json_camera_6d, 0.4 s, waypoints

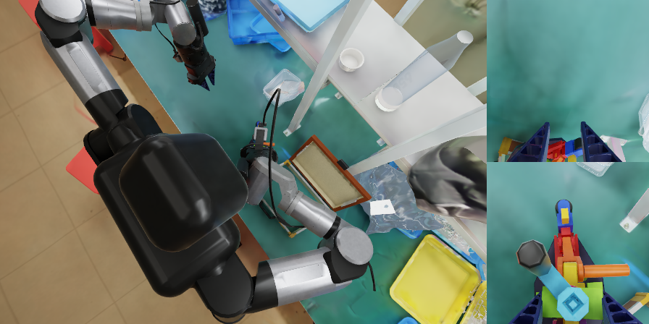R 62 -58 870, 6 -44 90, 100 8 -3, 47. L -131 -300 897, 14 32 94, 58 -79 19, 28. Camera 1044, 0 -23 -97
{"right": {"position": [0.062, -0.058, 0.870], "rotation": [0.061, -0.896, -0.440, 0.996, 0.082, -0.029], "gripper": 0.047}, "left": {"position": [-0.131, -0.300, 0.897], "rotation": [-0.804, -0.514, 0.299, 0.578, -0.795, 0.185], "gripper": 0.028}}

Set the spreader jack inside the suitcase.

{"right": {"position": [0.159, 0.070, 0.846], "rotation": [0.005, -0.902, -0.432, 1.000, 0.013, -0.015], "gripper": 0.002}, "left": {"position": [-0.131, -0.299, 0.897], "rotation": [-0.803, -0.515, 0.301, 0.579, -0.794, 0.185], "gripper": 0.029}}
